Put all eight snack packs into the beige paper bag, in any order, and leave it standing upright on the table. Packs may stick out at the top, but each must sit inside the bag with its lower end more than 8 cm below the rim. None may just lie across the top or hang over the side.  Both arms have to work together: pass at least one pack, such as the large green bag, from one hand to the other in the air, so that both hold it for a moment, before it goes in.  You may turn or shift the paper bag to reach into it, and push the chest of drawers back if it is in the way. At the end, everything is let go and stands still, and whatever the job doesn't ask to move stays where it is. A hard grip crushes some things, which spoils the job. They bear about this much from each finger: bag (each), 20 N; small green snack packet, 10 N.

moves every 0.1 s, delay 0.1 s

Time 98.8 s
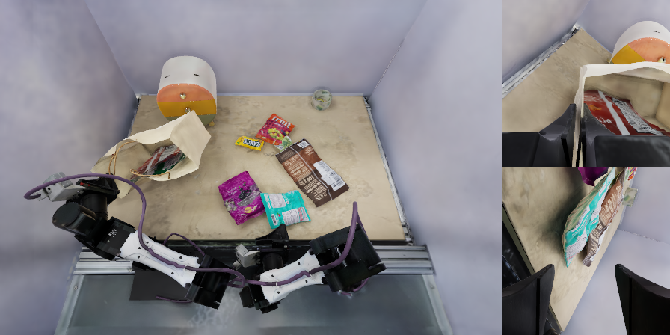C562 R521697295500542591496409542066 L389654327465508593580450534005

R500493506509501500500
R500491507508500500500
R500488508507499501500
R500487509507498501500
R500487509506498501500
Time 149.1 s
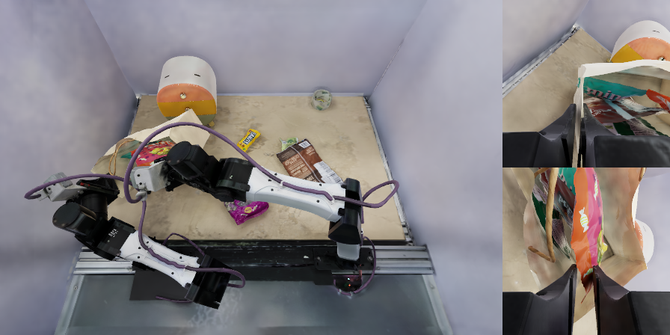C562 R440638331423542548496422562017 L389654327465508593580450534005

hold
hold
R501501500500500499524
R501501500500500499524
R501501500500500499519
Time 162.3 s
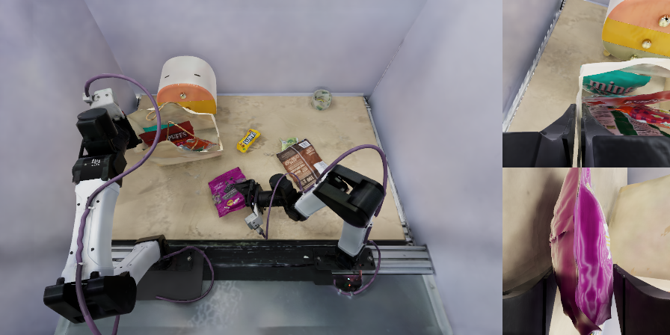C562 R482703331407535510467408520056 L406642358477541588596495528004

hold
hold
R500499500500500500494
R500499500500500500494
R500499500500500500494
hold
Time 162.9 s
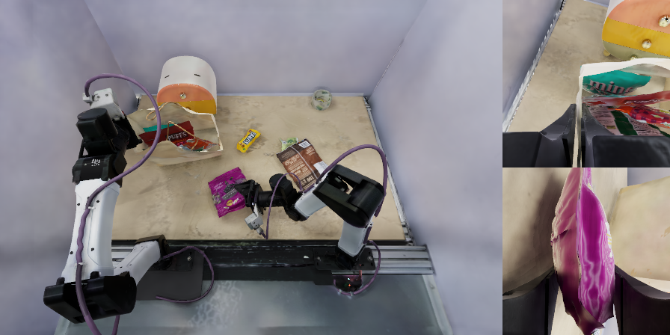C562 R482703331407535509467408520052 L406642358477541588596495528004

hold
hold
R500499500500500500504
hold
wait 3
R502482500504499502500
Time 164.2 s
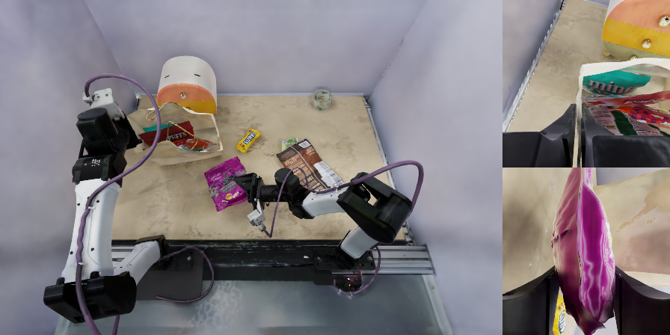C562 R483680332403522511478403505052 L406642358477541588596495528004

R510482496505498501500
R506497497
R503510498499499497500
R503514500498500496500
R503512501498500497500
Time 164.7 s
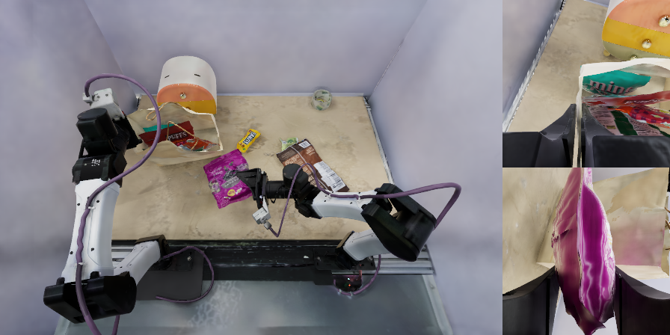C562 R485675330403521509479402500052 L406642358477541588596495528004

R502509502
R502507502
R501507500
R501507500
R501506500
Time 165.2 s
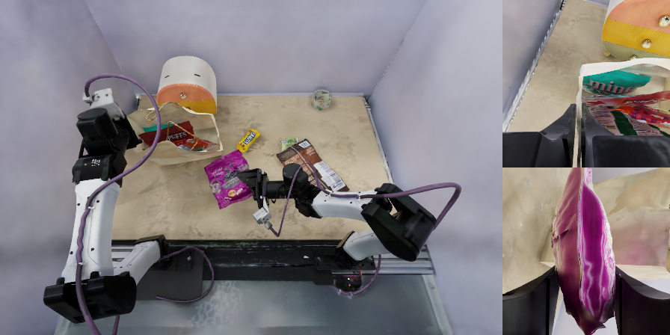C562 R485676331403522509478402501051 L406642358477541588596495528004

R501505500
R501502500
R500502499
hold
hold
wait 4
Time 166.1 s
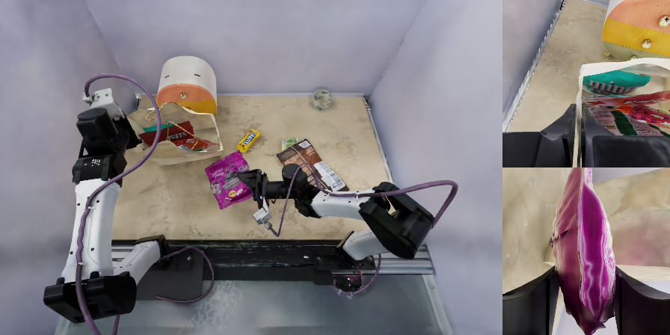C562 R485678331403523509477403502051 L406642358477541588596495528004

hold
hold
hold
hold
hold
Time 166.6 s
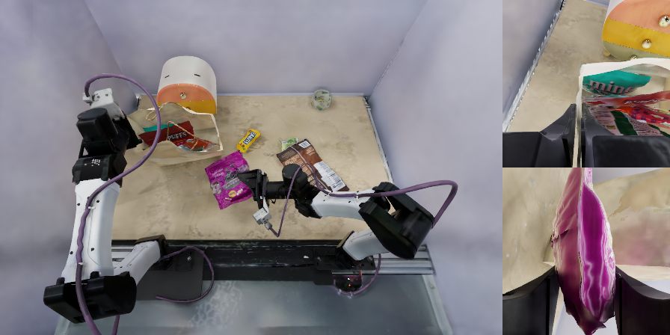C562 R485677331403522509478403502051 L406642358477541588596495528004

hold
R505479491495504495500
R509458482490507490500
R515435478489508484500
R516418479490508482500
R522426487488507476500
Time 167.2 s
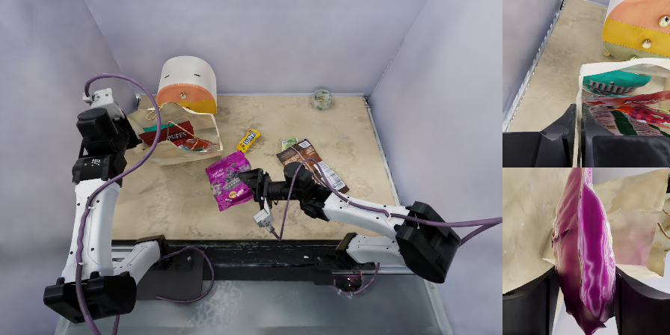C562 R486657326405527512473404504051 L406642358476541588596495528004

R528451489484507469500
R527457496481505471500 L502500499
R523452499480503476500 L503500499
R515463502475502486500 L503500499
R509472505472501494500 L502500499
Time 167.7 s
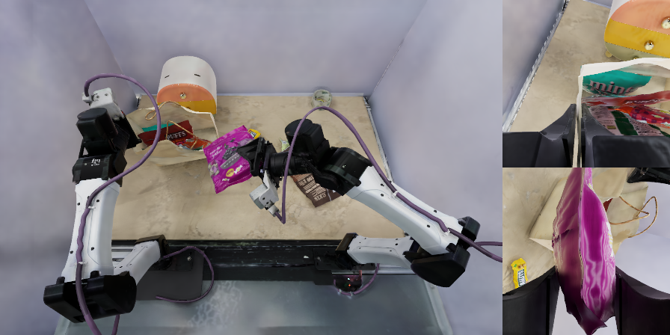C562 R490628329413549512455414522051 L405642359475541588596496529004

R503481503469501502500 L502500499
R496479503469501509500 L502500499
R492473503470500514500 L502500499
R490467503472500518500 L502501499
R488460506473500520500 L502501499
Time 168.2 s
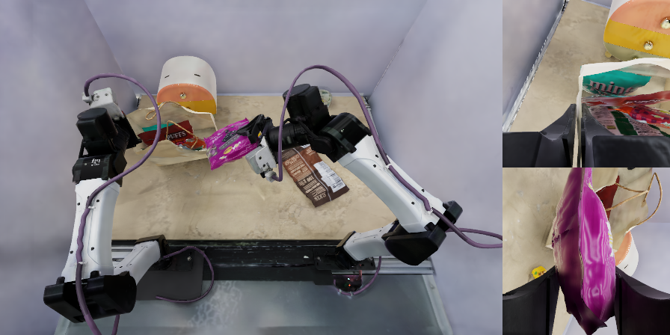C562 R488625335411545502462422549051 L405642359475541588596496529004

R487456507474500521500 L502501499
R488455506474499521500 L502501499
R489455506474500520500 L502501499
R489457503473501517500 L502501499
R489457502473502515500 L501501499
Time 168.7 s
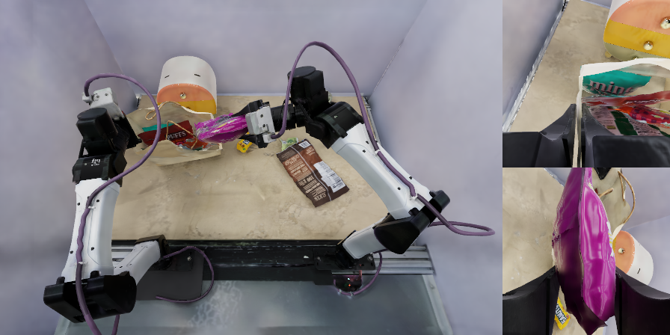C562 R483616342403524497482437575051 L405642359476541588596496529004

R487457499473504512500
R488459498473506510500
R487461496473509509500
R487463496473511507500
R484466494473513507500
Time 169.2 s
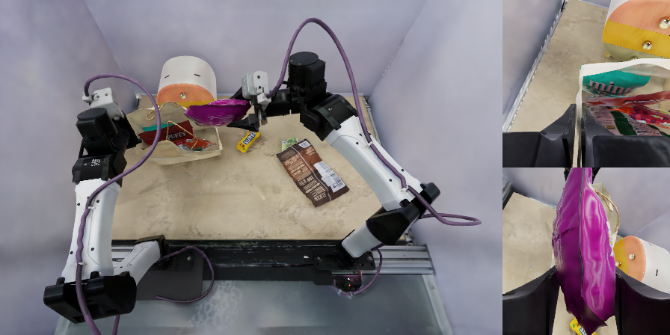C562 R479607344401515500494459591051 L406642359476541588596496528004

R484466495473515506500
R485469496473517506500
R486470497474519506500
R489477498477518505500
R492483500480516505500
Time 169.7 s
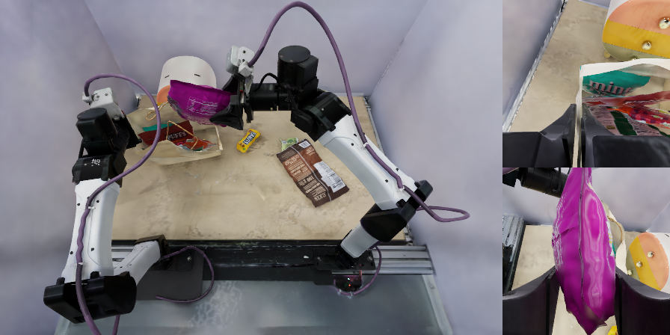C562 R470599342401511513512488599051 L406642359476541588596496528004

R495488502483515504500
R496490503485514504500
R498489502490510503500
R501487500494507503500
R503486499497505503500
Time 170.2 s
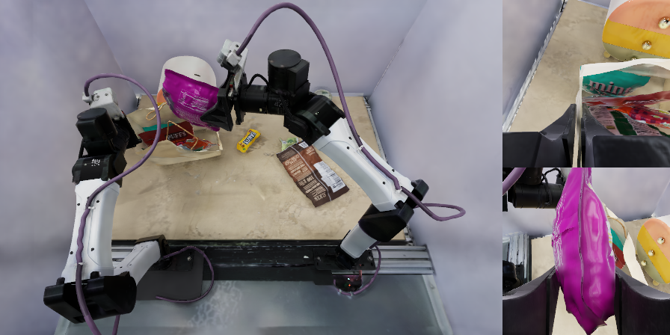C562 R468601343403512522523501597051 L406642359476541588596496528004

R504485498498503503500
R503484497499502503500
R503484496500502503500
R503485496
R502489497
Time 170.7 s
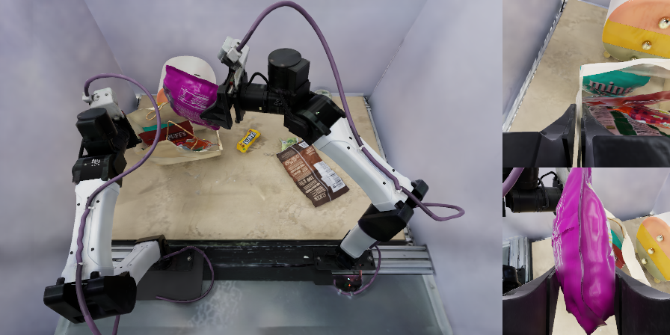C562 R468598344404511525525503597051 L406642359476541588596496528004

R502494497
R502496498
R502498498
R502497498
R502497498
